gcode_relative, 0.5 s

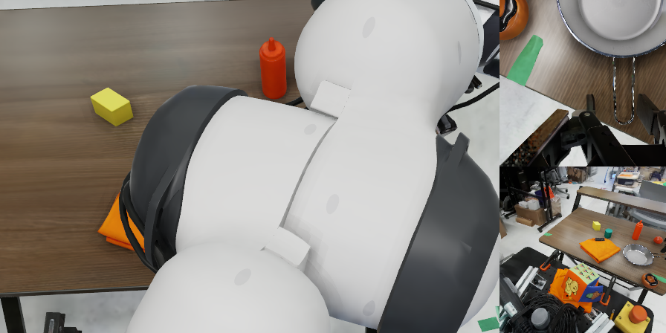R 611 -266 42, -15 24 -96, 87 49 -2, 45. Camera 88 -87 930, 47 0 -88, 1 -100 0

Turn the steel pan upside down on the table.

G91 G1 X2.1 Y-4.8 Z-0.4 A4.4 B2.4 C0.1 S44.9
